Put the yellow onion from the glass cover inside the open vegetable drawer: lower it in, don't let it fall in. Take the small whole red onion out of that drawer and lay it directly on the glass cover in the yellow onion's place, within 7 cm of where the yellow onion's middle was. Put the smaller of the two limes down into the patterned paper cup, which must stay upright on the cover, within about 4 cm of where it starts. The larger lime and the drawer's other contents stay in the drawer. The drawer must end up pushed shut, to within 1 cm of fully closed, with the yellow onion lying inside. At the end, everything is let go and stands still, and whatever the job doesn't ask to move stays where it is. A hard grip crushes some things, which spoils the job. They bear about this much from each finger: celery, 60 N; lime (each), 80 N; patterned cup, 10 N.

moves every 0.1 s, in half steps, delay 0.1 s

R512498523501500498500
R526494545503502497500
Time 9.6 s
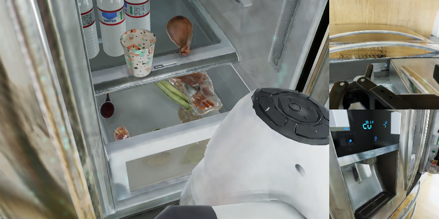C547 R503638301476597502410479463088e554574184

R540490571507502494500
R553486592508502493500
R557484598507500490500
R556484604507500490500
R552484609507500490500
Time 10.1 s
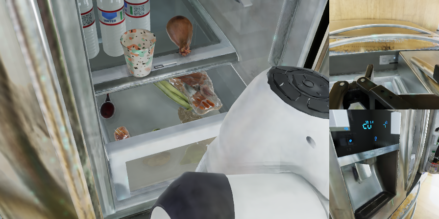C547 R509637311478597506408481464088e553571190

R549486610507500490500
R538488585504500491500
R533490587504500491500
R528488594504500491500
R529488605507498490500
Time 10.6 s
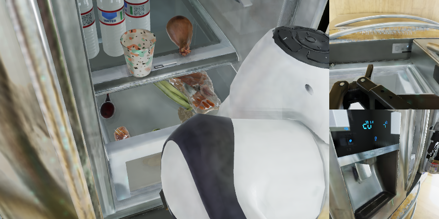C547 R515636326481598509407485465088e549567201

R526490584506498492500
R523492590504498491500
R521492595504498491500
R518490609506500492500
R517492589503500493500
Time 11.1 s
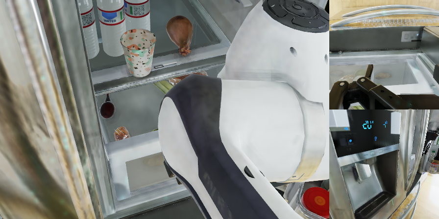C547 R517635340484598512407489466088e545565213

R513494592503498493500
R509494596503498493500
R508492609505498494500
R506492588505498494500
R504494592505498494500
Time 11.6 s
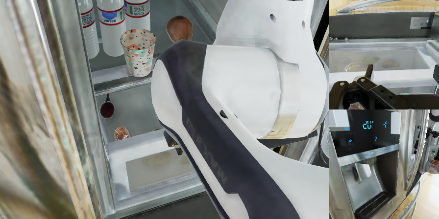C547 R517635354487598514406492466088e542564225

R502494597504498495500
R501492608504500495500
R503494589
R501496595502498496500
R497494598503498497500
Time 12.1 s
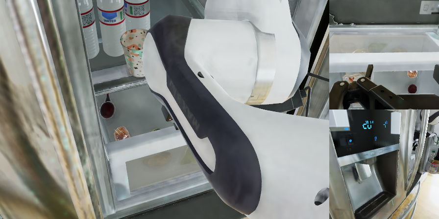C547 R517635369490598516406496467088e538566238

R495492608
R497492584503498499500
R499494581
R499494574501498498500
R499492570
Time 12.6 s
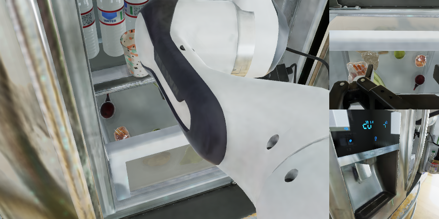C547 R516635383492598519406499467088e534570250

R498492563
R498492554
R500492539
R500492533
R502492529
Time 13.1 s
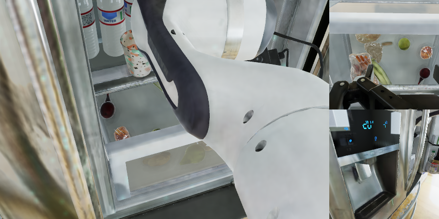C547 R515635392493598520405500467088e532574258

R501492527497498501500
R501494527
R501494527
R501494527
R502494521
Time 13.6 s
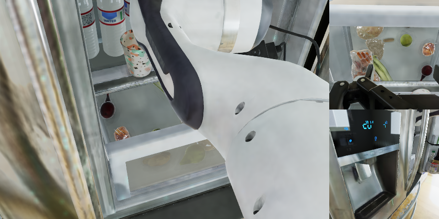C547 R515635396494598520405501468088e531576262

R502494516
R502494510
R501494507
R500494504
R501494503
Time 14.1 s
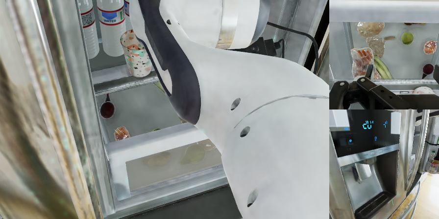C547 R515635397494598520405501468088e531577264

R503496503
R503498503
hold
hold
hold
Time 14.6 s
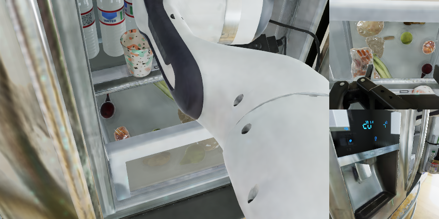C547 R515634398493598519406499467088e531578265

hold
hold
hold
R493526497499500497465
R485552493495500496465
R480580491493500497468
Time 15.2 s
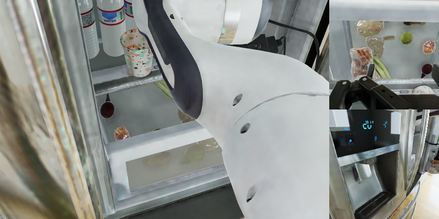C547 R515635398493598518406499467080e530578266

R476598489491500496479
R478592490492502494489
R476592489494502495500
R476590489494504495500
R479580488496504494500
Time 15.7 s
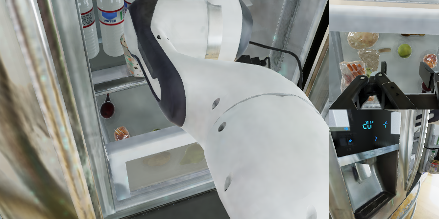C547 R512651396494599510406498465053e528581269

R491564472498504495500
R501550454500504496500
R512528440502504496500
R520512428504504495500
R522498418504504495500
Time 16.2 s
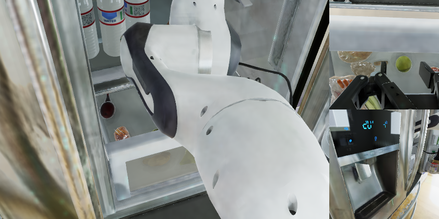C547 R510662392495600506406497465053e528581269

R524492412506504496500
R523494410506504496500
R525496410506502496500
R526500409505502494500
R528504405502502495500
